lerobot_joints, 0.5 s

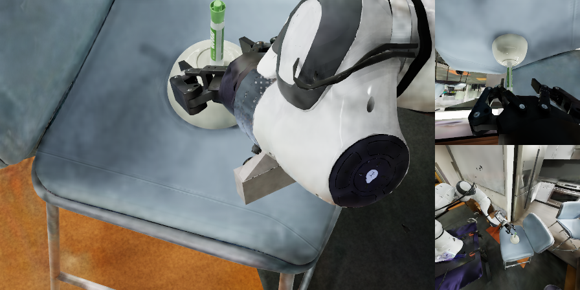R joints 49 70 -42 -107 -57 162 146, 618 -36 134, 41 -68 -61, 86 50 1, 76. Camera 580 433 823, 3 -45 -89, -100 -8 0
{"j1.pos": 49.5, "j2.pos": 70.2, "j3.pos": -42.1, "j4.pos": -107.4, "j5.pos": -57.0, "j6.pos": 162.1, "j7.pos": 146.4, "grip.pos": 85}

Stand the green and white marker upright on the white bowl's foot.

{"j1.pos": 52.5, "j2.pos": 60.6, "j3.pos": -43.2, "j4.pos": -115.8, "j5.pos": -56.6, "j6.pos": 160.0, "j7.pos": 142.9, "grip.pos": 85}
